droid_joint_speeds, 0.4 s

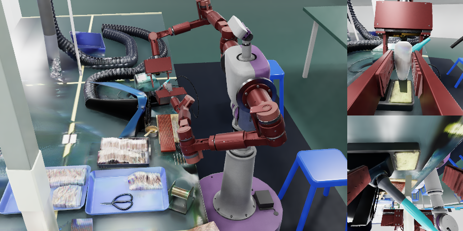R joints 3 9 -10 -89 124 81 81, 367 -507 99, -10 54 -83, -98 -18 0, 92. L joints 16 111 17 -71 -129 -21 53, 345 -406 142, 17 -98 -4, -99 -17 1, 21. Camera 507 1560 1284, -9 -82 -56, -99 10 0

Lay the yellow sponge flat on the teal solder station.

[0.00, 0.00, 0.00, -0.01, 0.00, 0.00, 0.00, 0.34, 0.08, -0.01, -0.01, 0.03, 0.13, 0.02, -0.05, 0.84]
